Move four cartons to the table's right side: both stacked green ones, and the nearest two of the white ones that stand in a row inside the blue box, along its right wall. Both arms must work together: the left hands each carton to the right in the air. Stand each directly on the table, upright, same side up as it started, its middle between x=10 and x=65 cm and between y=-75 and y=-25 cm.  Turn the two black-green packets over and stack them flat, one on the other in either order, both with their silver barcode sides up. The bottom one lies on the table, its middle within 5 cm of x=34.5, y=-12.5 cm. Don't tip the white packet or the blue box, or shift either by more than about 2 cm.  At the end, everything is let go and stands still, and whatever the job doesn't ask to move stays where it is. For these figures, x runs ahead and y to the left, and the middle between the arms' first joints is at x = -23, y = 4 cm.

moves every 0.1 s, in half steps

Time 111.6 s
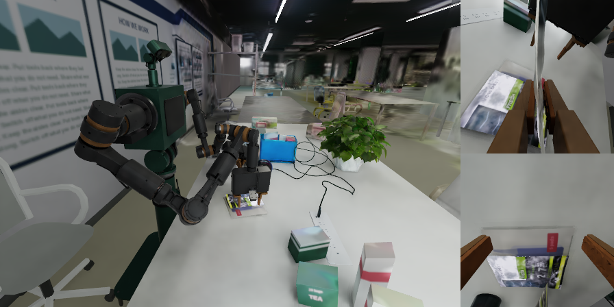C520 R517626438498600509402500480072e472597387 L513610476517549415416462461006e470621592

R486486485e492510501 L502504504517548416500e538482534
R491492495 L502500502509528451500
R493492493 L502502504510526457500
R491490489 L502500500512534440500e517490512
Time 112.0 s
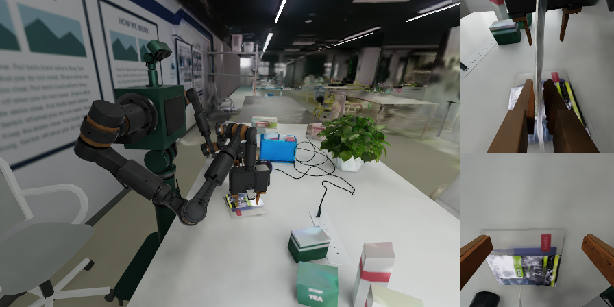C520 R514624435498600509402500480072e471598386 L513610477517549415402516490006e478617599

R491490491 L502502502512530444500e504498502
R493490491 L498500500509528453500
R493490491 L500502500511528453500
R493492491 L502502502511526455500e509494505
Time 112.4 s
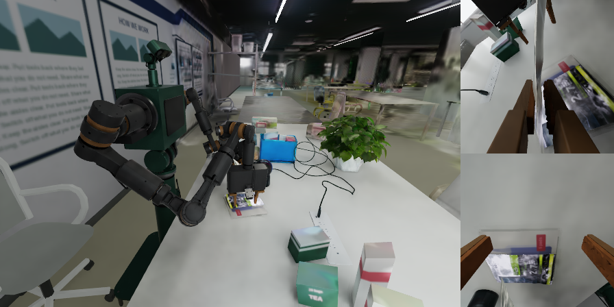C520 R513622433498600509402500480072e471598385 L513611477517550415415552513006e481615602

R493494493e495508507 L502500502508522461500e491506495
R495494494e497508508 L500500500505520467500
R496494496 L500502500507520467500
R495494494 L502500502507518469500e495504494
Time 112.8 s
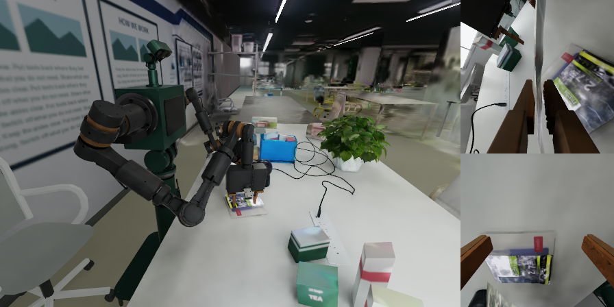C520 R512620431498600508402500481072e470599386 L513611477517550415435571528006e482614603

R495496494 L500500502505516471500e482514486
R496496496 L498500498504514478500
R496496496 L500502500506512479500
R498496496 L502500502504508481500e482512484
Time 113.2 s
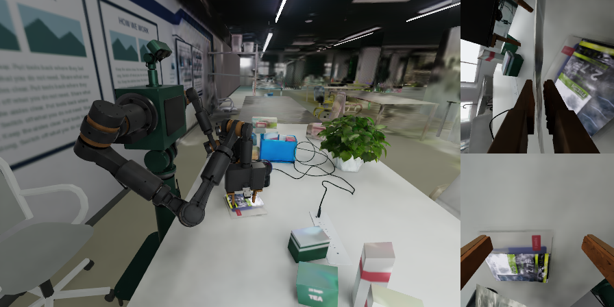C520 R511619431498600509402500480072e470599385 L513611477517550415452579537006e481615602

R498496498 L500500500502508484500e469522477
R498498498 L498500498503510486500
R498498496 L500500500504510483500
R498498496 L500500500504510481500e482512484
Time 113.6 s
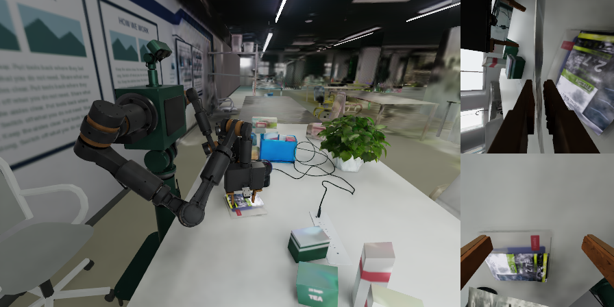C520 R510619431498600509402500480072e470599385 L513611477517550415462583541006e479616600

R498496496e497506508 L500502500504510483500e471518477
R498496496e497506508 L498498498501510486500
R496498498 L500498500502510484500
R496498498 L502502502504510481500e484510486
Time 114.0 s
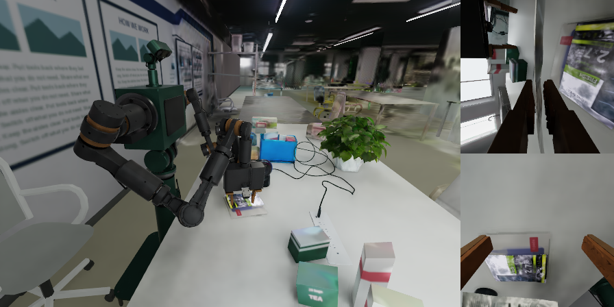C520 R510618429498600508402500481072e470600386 L513611477517550415479586546006e477618598

R498496498 L502502500504510481500e475514476
R498496496 L498500498503510486500
L500498500501506490500
Le484508484
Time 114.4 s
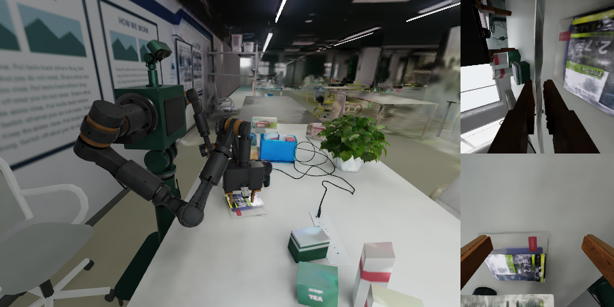C520 R509618429498600508402500480072e470600386 L513611477517549415490587548006e475619597

Le482510482
hold
hold
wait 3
L506502495e501498494
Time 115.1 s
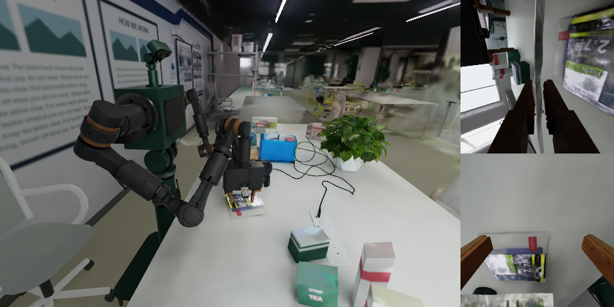C520 R509618429498600508402500481072e470600386 L513611477517549415490587548006e473620594

L520508484500496500500e505496485
L541514472500490502500e509490475
L560518460500486502500e514486464
L573520448500484500500e517482454
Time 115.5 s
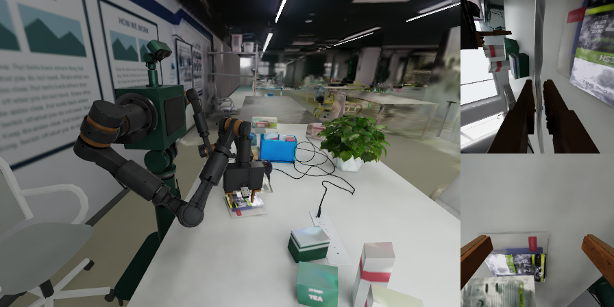C520 R509618429498600508402500481072e470600386 L523614470523550416486587547006e475618589

L583524443500482500500e519478446
L586526441500480500500e518472442
L584526439500482500500e518470440
L578526440500484500500e518466438
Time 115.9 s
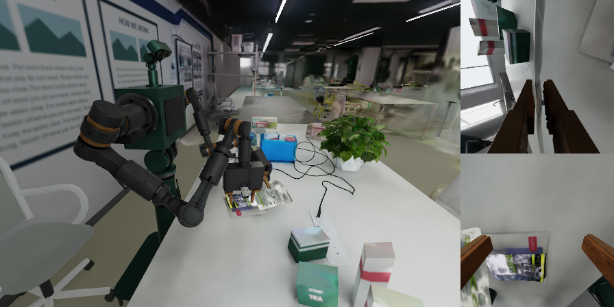C520 R509618429498600508402500481072e470600386 L541621457535550420479587545006e478612577

L570524442500486500500e516464440
L559524448500488500500e512464442
L547522453500490500500e509466449
L536520460502492498500e507468455
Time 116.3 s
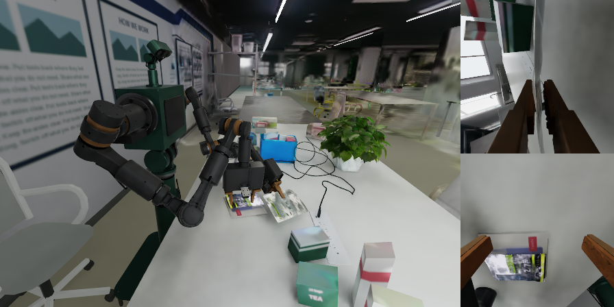C520 R509618429498600508402500481072e470600386 L553626447542550424476587543006e481605566

L527514467502494498500e506472463
L518512476e503478472
L509506485e502488484
L503502494e501494494
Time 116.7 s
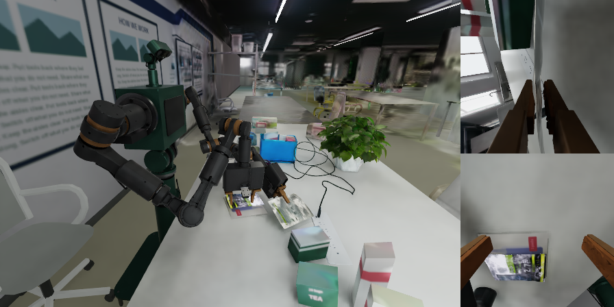C520 R509618429498600508402500481072e470600386 L557628443543550425475587543006e481601561

hold
hold
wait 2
L500504500500498500490
L500508500
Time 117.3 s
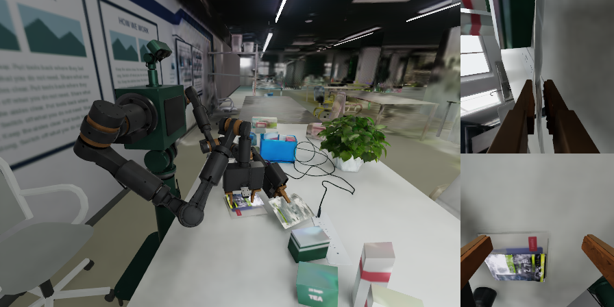C520 R509618429498600508402500481072e470600386 L557628443544550425476587543006e481601560

L498514498
L498518500
L498518500500500500540
L500518500500500500540
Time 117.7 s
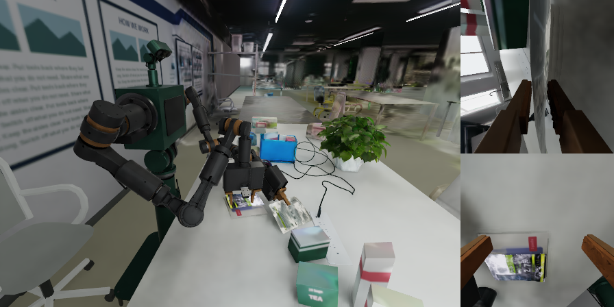C520 R509618429498600508402500481072e470600386 L557632443544549425475587543018e480602560

L500512500500500502540
L500504500500500502540e489504493
L500500500500500500536e489504493
L498500498498500500525
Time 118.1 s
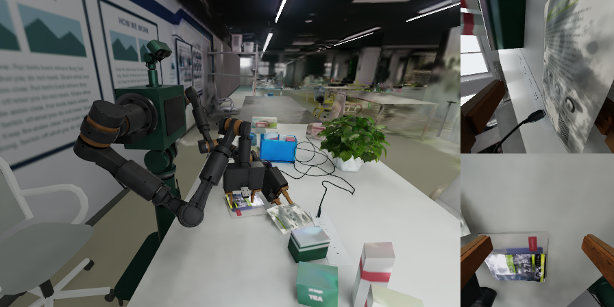C520 R509618429498600508402500481072e470600386 L557633443544550425475587543064e479602559

L500502500500500500513
hold
L497500506
L493500511
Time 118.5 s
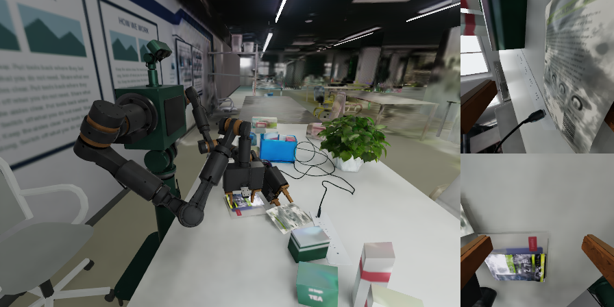C520 R509618429498600508402500481072e470600386 L556632443544550425475587543072e479603560

L490502517
L488502523
L487502526
L485502526
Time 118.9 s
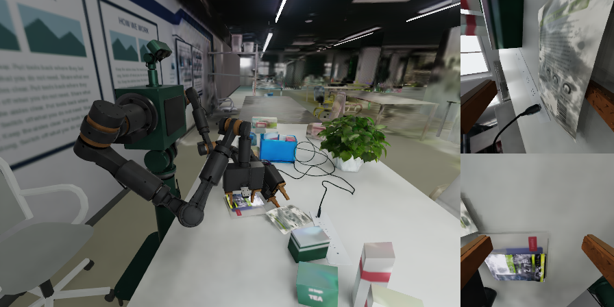C520 R509618429498600508402500481072e470600386 L554632448544550425475587543072e477607564

L486500524
L488498521e479520510
L493498511e482512500
L493496509
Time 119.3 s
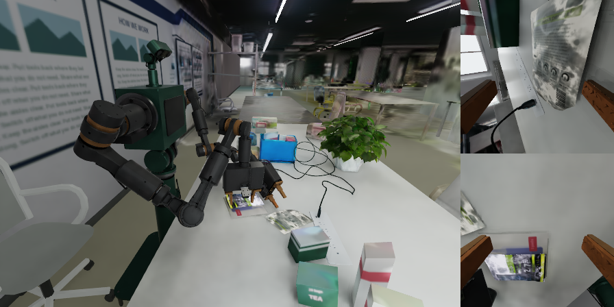C520 R509618429498600508402500481072e470600386 L552632451544550425474587543072e474611566

L491488513
L493482513
L495480513
L495476511
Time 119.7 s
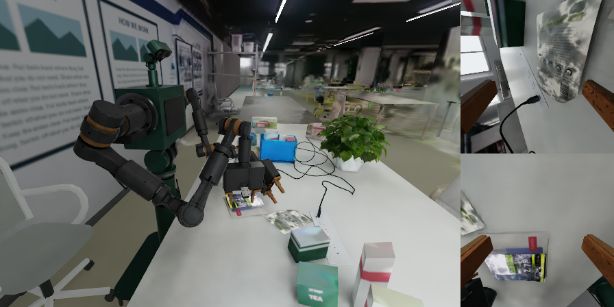C520 R509618429498600508402500481072e470600386 L550628454544550425475587543072e474612568

L495476509
L497476506e491502493
L497474506e491502493
L496484502
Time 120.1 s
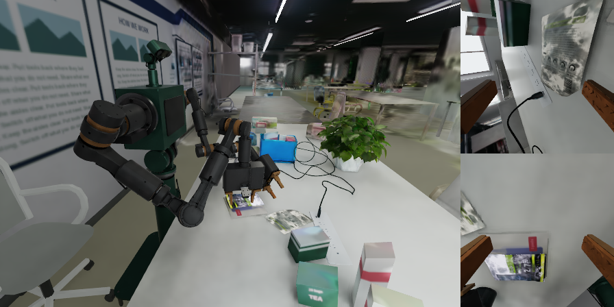C520 R509618429498600508402500481072e470600386 L550624456544550425475587543072e473612568

L500496500
hold
hold
L496502502502502500500e500502502
L483508508506504503500e498502500
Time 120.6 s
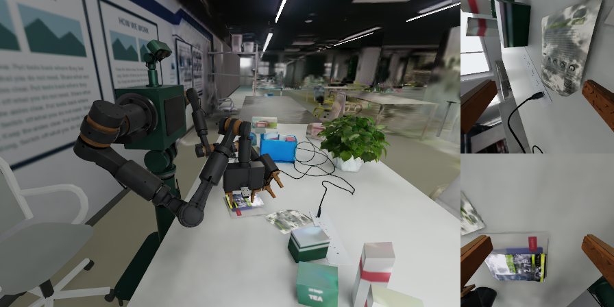C520 R509618429498600508402500481072e470600386 L549623456543551426475586544072e473612568

L467514515515506507500e494504499
L452518523521508508500e492504497
L439518530523512510500e488506497
L430520539525514511500e486506497
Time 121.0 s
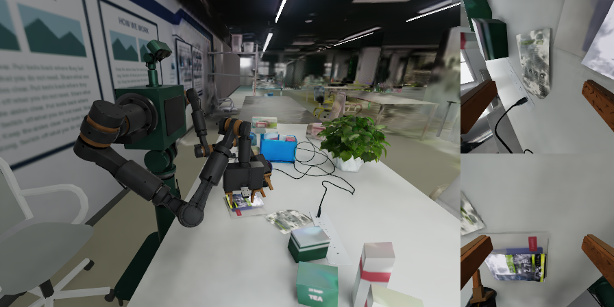C520 R509618429498600508402500481072e470600386 L538628463534566433473575560072e471613567

L422518546527516511500e485506495
L419514551527520511500e487506495
L419510553525520511500e487504495
L427506552523518510500e489504495
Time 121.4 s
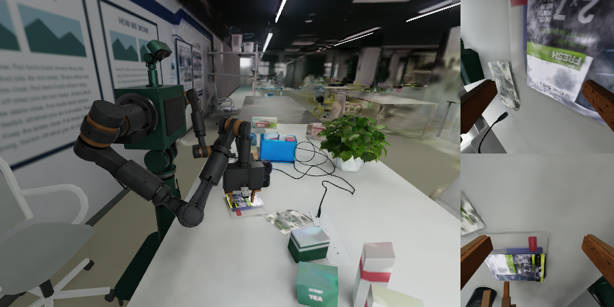C520 R509618429498600508402500481072e470600386 L520631474519581444476559577072e468614566

L438504547521516508500e489504495
L454502537515514507500e493502495
L474500521508508503500e496502498
L491500507e498500500
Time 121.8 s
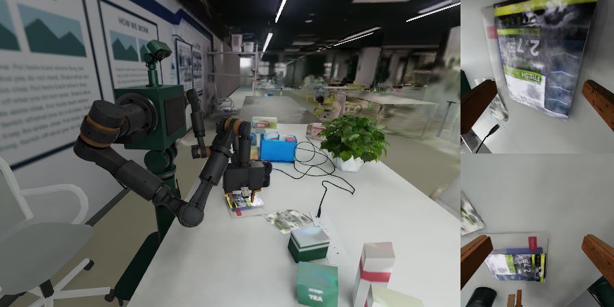C520 R509618429498600508402500481072e470600386 L512631481512587451481550584072e467615566

hold
hold
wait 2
R506512517e501500506
R522540556e506500519
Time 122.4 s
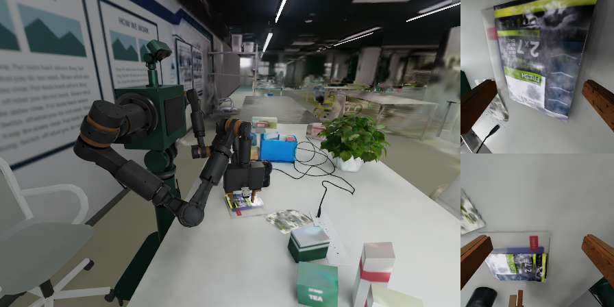C520 R510620432499600509402500481072e470600387 L512631481512587451481550585072e467615566

R536570593500498502500e510498537
R537588605e511496545
R531586591498498500500e508498541
R520560558e505498530
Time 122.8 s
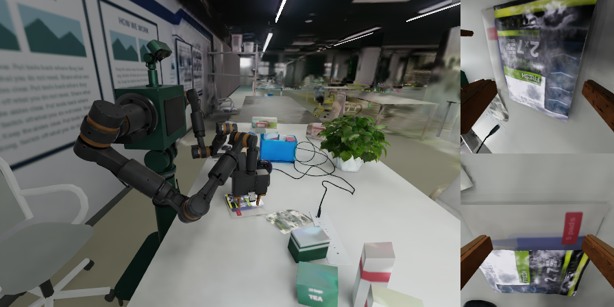C520 R518636451498600509402500480072e472599394 L512631481512587451481550585072e467615566

R506524521e501500512
R500504504
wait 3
R500504500 L502504500
R500508502 L500508500
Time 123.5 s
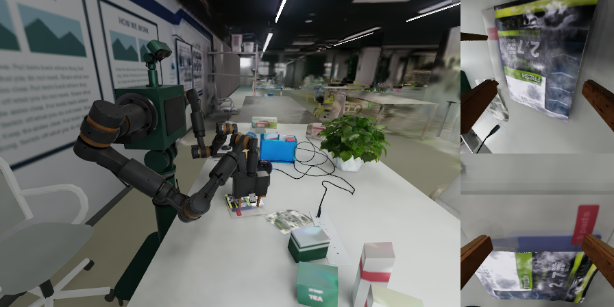C520 R518639453498600508402500480072e472599396 L512631480512586451481550584072e467615566

R500512502 L500512500
R498514502 L500514500
R498512502 L500514500e477506490
R500508502 L500510500e474506485
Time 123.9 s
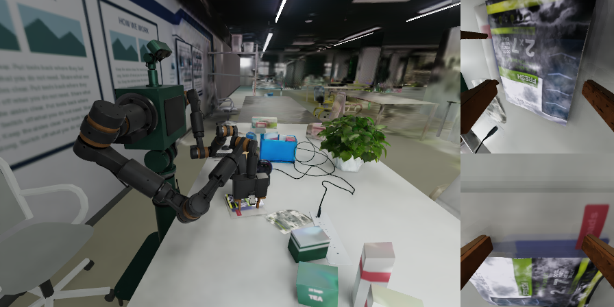C520 R518641454498600508402500480072e471600396 L512634481512587451482550585072e465616566

R498506504 L496508496
R498506504 L498510498
R499506506 L500510500
R498504504 L500508500
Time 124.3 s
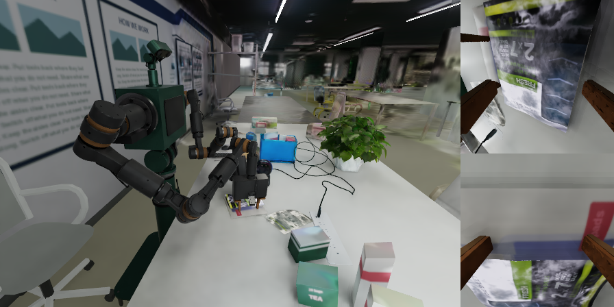C520 R518642454498600508402500479072e471601396 L512635480512586451481550584072e463617565

R498502504 L500506500e485502491
R498502504 L500506500e483502488
R499500506 L498504498
R499500506 L500504500
